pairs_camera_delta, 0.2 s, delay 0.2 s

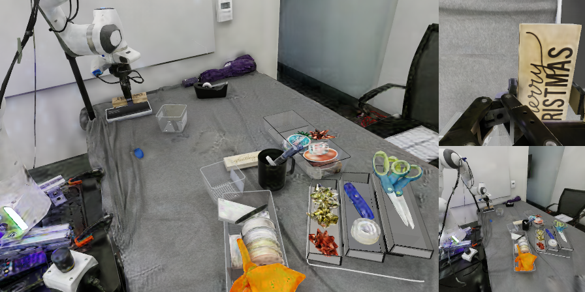R -360 -184 1217, 8 81 58, -29 -54 79, 52. Camera 618, -7 -82 -57

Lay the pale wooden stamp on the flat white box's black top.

position x=-29 y=-11 z=+87 rotation rx=-1.2 ry=-3.8 rz=-1.8 grip=-40
